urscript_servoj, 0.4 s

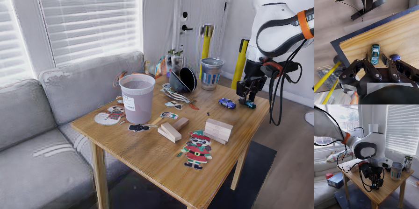R joints -17 -7 -8 -132 -1 125 3, 448 -204 17, 0 1 -100, 43 90 1, 50. Camera 332 591 434, 48 -70 -52, -82 -57 1
servoj([-0.2942, -0.1280, -0.1312, -2.3066, -0.0217, 2.1889, 0.0488])
rq_move(111)

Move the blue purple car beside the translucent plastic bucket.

servoj([-0.2959, -0.1581, -0.1145, -2.2770, -0.0284, 2.1434, 0.1779])
